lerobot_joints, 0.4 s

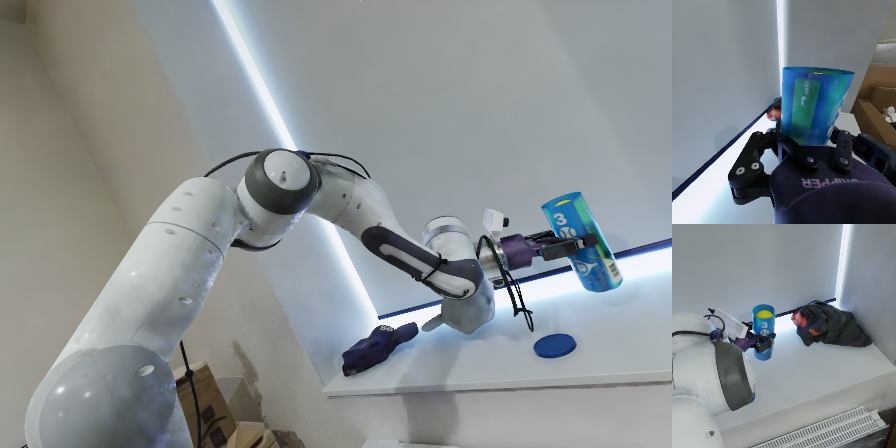R joints 8 50 -11 -86 -104 128 -40, 814 -171 177, 58 -80 -17, -81 -58 -3, 76. Camera 35 -463 410, 60 80 3, 72 -52 -45
{"j1.pos": 8.4, "j2.pos": 50.2, "j3.pos": -11.4, "j4.pos": -85.8, "j5.pos": -103.7, "j6.pos": 128.0, "j7.pos": -39.8, "grip.pos": 86}

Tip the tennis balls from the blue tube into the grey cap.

{"j1.pos": 9.3, "j2.pos": 36.3, "j3.pos": -5.4, "j4.pos": -94.4, "j5.pos": -91.5, "j6.pos": 130.2, "j7.pos": -51.7, "grip.pos": 41}
